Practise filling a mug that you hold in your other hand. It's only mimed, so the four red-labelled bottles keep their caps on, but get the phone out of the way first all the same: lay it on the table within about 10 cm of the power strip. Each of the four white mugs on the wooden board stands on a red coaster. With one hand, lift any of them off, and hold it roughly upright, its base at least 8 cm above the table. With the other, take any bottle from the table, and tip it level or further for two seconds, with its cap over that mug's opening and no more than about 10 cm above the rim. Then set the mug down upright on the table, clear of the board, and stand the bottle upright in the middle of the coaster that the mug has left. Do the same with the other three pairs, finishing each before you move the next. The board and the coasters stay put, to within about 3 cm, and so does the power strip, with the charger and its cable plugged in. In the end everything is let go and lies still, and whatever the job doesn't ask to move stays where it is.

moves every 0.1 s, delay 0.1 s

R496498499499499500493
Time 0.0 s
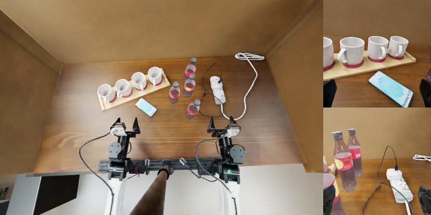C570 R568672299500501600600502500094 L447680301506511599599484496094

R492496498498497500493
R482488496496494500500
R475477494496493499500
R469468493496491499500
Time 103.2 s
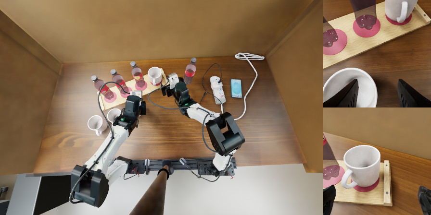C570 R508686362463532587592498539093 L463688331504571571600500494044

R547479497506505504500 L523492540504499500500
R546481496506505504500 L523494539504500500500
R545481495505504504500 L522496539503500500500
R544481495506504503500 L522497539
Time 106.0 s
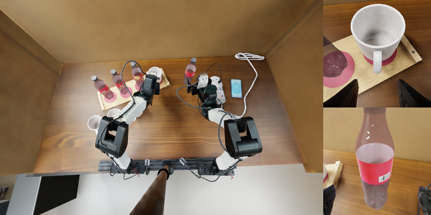C570 R543685364477524594597500523093 L479694361506568573600500492044

R501498500
R501497500
R500497500
R500497500
R500497500
R500497500
R500497500
R500497500
R500497500
R498497505501501500500 L500503503
R496498511501502500500 L500506507
R492501522500503500500 L501513513
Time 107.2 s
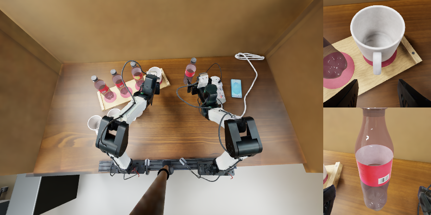C570 R543682366477522595597500523093 L479695362506568573600500492044

R490510528498504500500 L500517516
R489521528496504500500 L499517515499501500500
R490527522495503500500 L498514513
R493525519495503500500 L498510511
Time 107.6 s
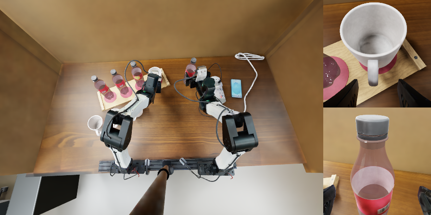C570 R541680376480520596598499521093 L481700367506568573600501491044

R494523516495503500500 L497507510
R494522513496502500500 L496507508
R493523510496501501500 L496506507
R494524508495501501500 L496505506
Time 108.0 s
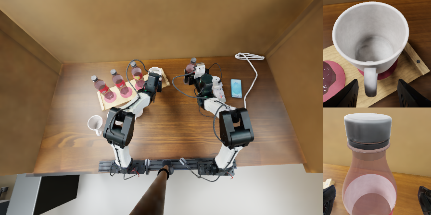C570 R541680380481519596598498520093 L482702369505568573600502491044

R494524507495501501500 L496505506
R493523508496501501500 L495506506
R493524508496501500500 L495506506
R494525506495501500500 L495506505
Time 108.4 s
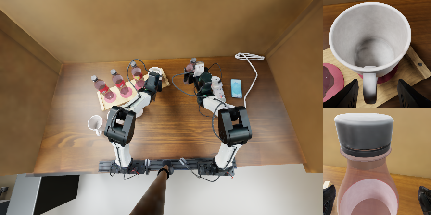C570 R540681382481519596598499519093 L482703371505568573600502491044

R495524503495501500500 L495503503
R495522502495501500500 L496502502
R495522501495501501500 L496501502
R495523501496501501500 L496501502
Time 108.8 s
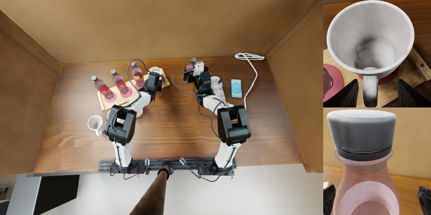C570 R540681383482520596598498519093 L482704371505568573600502491044

R495523500496501501500 L496502501
R496519500496500500500 L496502500
R498510499 L498502500
R500503500 L500502499
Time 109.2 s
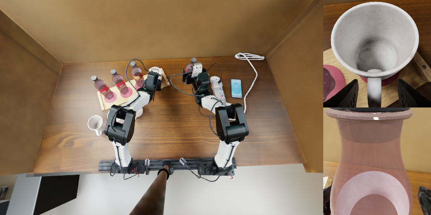C570 R539686383482523596598499519093 L481704372506568573600501491044

R500503500 L500502499
R500503499
R500502499
hold
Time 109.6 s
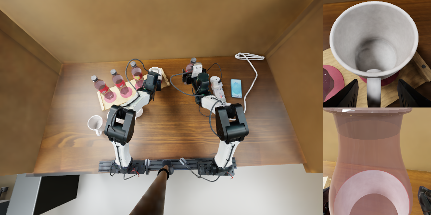C570 R539686383482523596598500519093 L481704372507568573600500490044

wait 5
R500501499500500500460 L499501499500500500460
R500501500500500500460 L499501499500500500460
R500501500500500500460 L500502499499500500481
R500501500500500500460 L501502498499500500488
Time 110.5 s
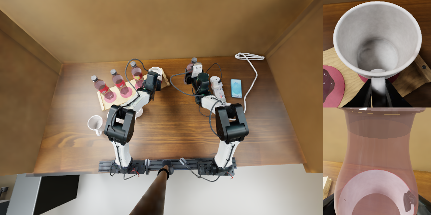C570 R539686383482523596598500519059 L481704372507568573600500491013

R500501500500500500460 L501502498499500500488
R500501500500500500460 L501501498499500500488
R500501500500500500460 L501501498
L502494501501500500490
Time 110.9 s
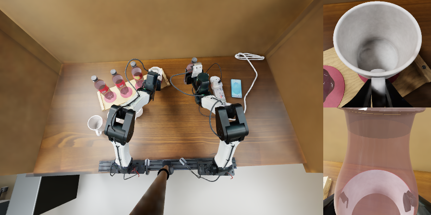C570 R539686383482523596598500519059 L481704372507568573600500491014

L503487504503500499490
R500497499 L502480504503501499490
R499492499 L502473503503501499490
R495481500500499500490 L502456499503504499490
R491471500500497500490 L501440494504508499490
R479462499501494500490 L501436490506514498490
R469453500504491501490 L502433491509517496490
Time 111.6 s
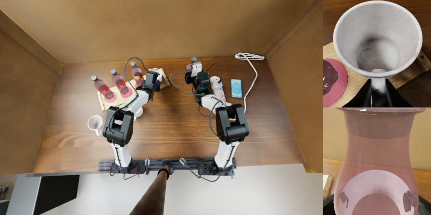C570 R537686383481529594598499520059 L480702367510574566599501484013

R468450501506490502490 L502436494512516496490
R464446501508488502490 L502443491511516496490
R462445501508487502490 L502452488510517497490
R458445500508486502490 L502457486509517497490
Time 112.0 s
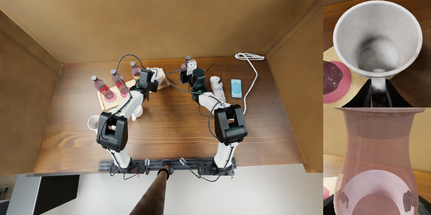C570 R527682383472530591596501529059 L479695363521573565595499470013

R456444499508485502490 L502456485509518497490
R457446498507485502490 L502453485510519496490
R460449498507486501490 L502450486511518496490
R472458498507490501490 L504452492511514496490
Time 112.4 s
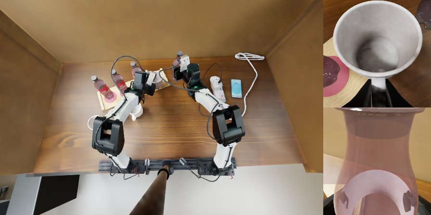C570 R513672384459528587591502542059 L477694357531574559590497456013

R476464498506491501490 L505453493511513496490
R479470498504492500490 L505455492510512496490
R479469499505492500490 L503455492510511496490
R480471499505492500490 L503454494511510496490
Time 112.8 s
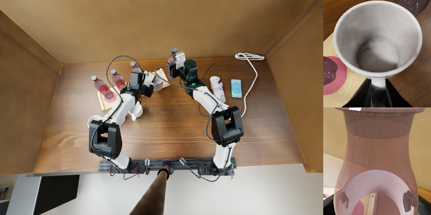C570 R507666383453526585588502548059 L477691354537575555585496447013

R482478499504493500490 L504456495511509496490
R485482499503494500490 L504458496510508496490
R489486499502495500490 L504460497510506496490
R490486500503495500490 L504461498510505496490
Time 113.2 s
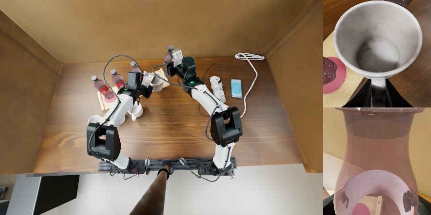C570 R503663383450526582585502552059 L477690352540575553582496443013

R490485500503496500490 L504460498510505496490
R488484500503495500490 L504461497510506495490
R487484499503495500490 L503461497510506495490
R490484500503496500490 L503462498510505495490
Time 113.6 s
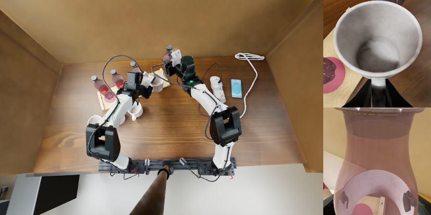C570 R501662383447526581584502554059 L477689351542574552580496440013

R493487500514493485490 L504462499510504496490
R495488500524489470490 L505463500510504496490
R496489500534485455490 L505464500509503496490
R496488500540483446490 L505464500509503496490
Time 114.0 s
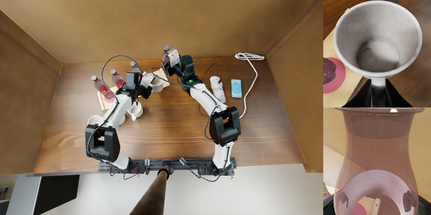C570 R500662383447526581574468559059 L477688350543574552579497439013

R496488500544482441490 L505464501509503495490
R497488501546481439490 L504466502509502496490
R497488501546481438490 L503475502507502497490
R497488501546481438490 L501486503504501498490
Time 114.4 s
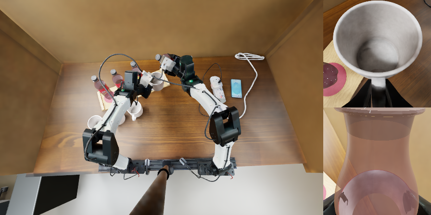C570 R500662383446525581535420548059 L478681350546569555578498437013

R497488501546481439490 L500494503
R497487501545482441490 L500497503
R497487501533486458490 L500498503
R497487501521491475490 L500498503
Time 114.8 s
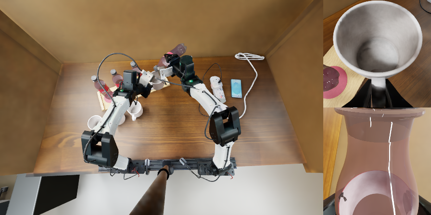C570 R500662383446525580474404513059 L478680350547568556578498437013

R498487501512495488490 L500498503
R498487501508496494490 L500498503
R498487501505497497490 L500498503
R498487501504498499490 L500498502
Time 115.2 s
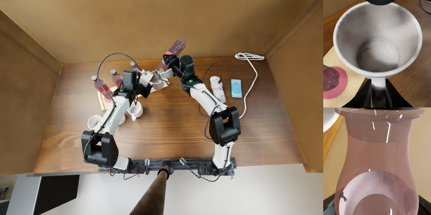C570 R500661383446525580466406506059 L478680350547568556578498437013

R499489501503499500490
R500494500
R500496500
R500496500
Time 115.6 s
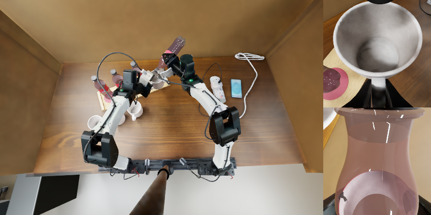C570 R499659383445523580466406504059 L478679350547568556578498437013

R500497500
hold
hold
hold
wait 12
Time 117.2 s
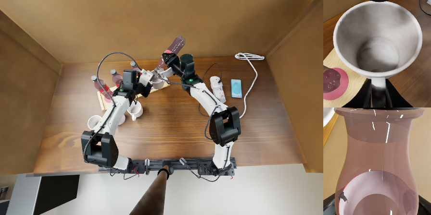C570 R499659383445523580466406504059 L478679350547568556578498437013

R501499500489504515490
R500499500479508530490
R500499500469511545490
R500499500462514553490
R500500500459515558490 L501504497500498501490
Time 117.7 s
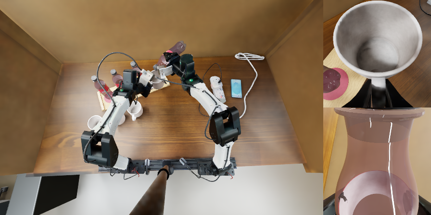C570 R499659383445523580502404528059 L478679350547568556578498437013

R500500500457516561490 L502507494499497501490
R500500500456516562490 L506516484498494501490
R500500500456516563490 L510527474497490502490
R500500500460515556490 L512531459496488502490
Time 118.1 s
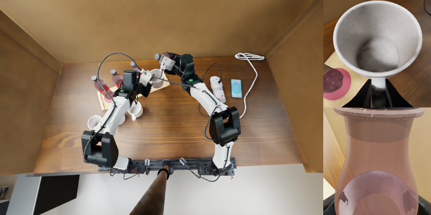C570 R499659383445523580558441556059 L478683350543568559581500441013

R500500499464513550490 L511526454497486501490
R500500499469511543490 L505518457498484501490
R497502500479508529490 L501520463499483501490
R494504501488505517490 L498528466499483501490
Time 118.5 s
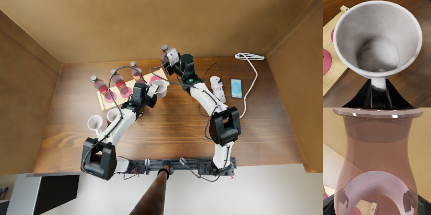C570 R499659383445523580581491558059 L484690337537569562586499450013

R492504502494503508490 L496530470499485501490
R484513505497503504490 L493533475498488502490
R477523509498504502490 L492533482499490502490
R471536511497505500490 L492526487500492502490
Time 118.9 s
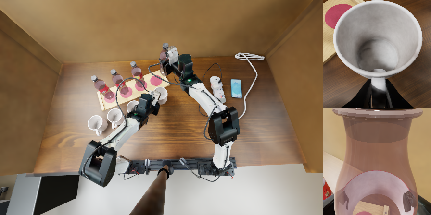C570 R495658383445521581583499556059 L485699331532569565591497458013

R468542512497507499490 L493525488499494503490
R473535511498507499490 L494525489497496504490
R481531510499507499490 L494522489497497504490
R489527509500506499490 L494519489497497504490
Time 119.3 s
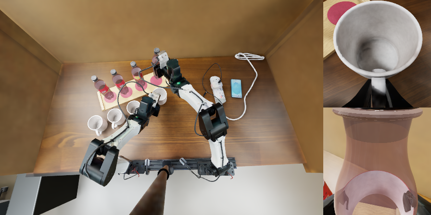C570 R483670386448523582585500553059 L484701330530568567592497461013

R493527509500506499490 L495516489498498504490
R496524507499504499490 L495515489498498504490
R497523504499503499490 L495515489498498504490
R497520503 L495515489498498504490
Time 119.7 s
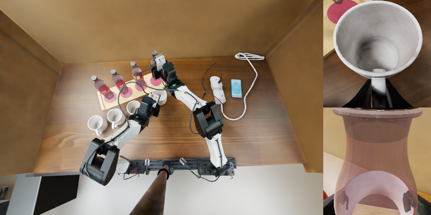C570 R482675387451522584586500550059 L484703329529569566592498462013

R498520502 L495512492498498503490
R497525501498502498490 L496506496
R498527501497501498490 L498502499
R498528500497501498490
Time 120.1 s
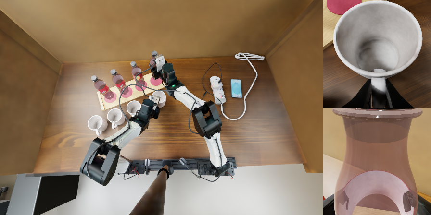C570 R481676388451521585587500550059 L483705328526570566593500463013

R499527500497501498490
R499527500497501497490
R500526499497501497490
R500524499497501497490
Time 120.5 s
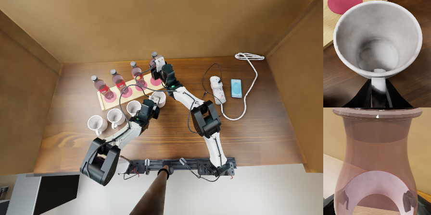C570 R481678388452520585587501549059 L483705328526570566593500464013

R499522498497501497490
R499522498497501497490
R499522498497500497490
R500522498497500497490
